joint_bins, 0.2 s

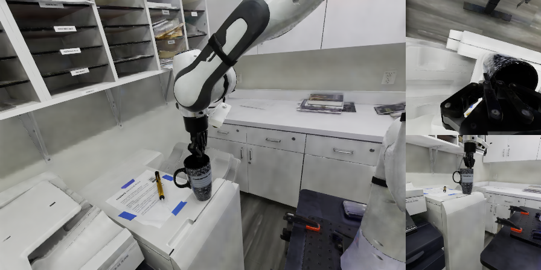R joints -7 -2 -1 -134 0 133 -20, 497 -74 141, 0 0 -100, -18 98 0, 7. Camera 174 403 518, 48 -75 -45, -87 -48 -12

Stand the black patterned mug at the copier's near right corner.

127 128 129 128 128 128 128 2
